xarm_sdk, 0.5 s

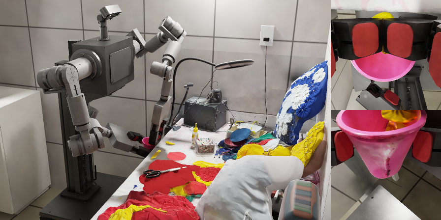R 194 119 -57, 52 68 -52, 67 -70 -25, 56. L 226 116 -28, -20 2 -98, -2 -100 -2, 1. Camera 939 -1679 890, -32 88 -34, 94 34 0
right.set_servo_cartesian([194.0, 118.5, -56.8, -154.1, -54.7, 22.0])
right.set_gripper_position(449)
left.set_servo_cartesian([226.1, 115.7, -27.5, -178.9, 11.8, -1.1])
left.set_gripper_position(11)

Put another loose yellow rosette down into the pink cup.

right.set_servo_cartesian([195.1, 121.1, -53.6, -153.5, -54.8, 21.6])
right.set_gripper_position(362)
left.set_servo_cartesian([207.2, 117.1, -22.9, -179.0, 12.1, -0.7])
left.set_gripper_position(0)
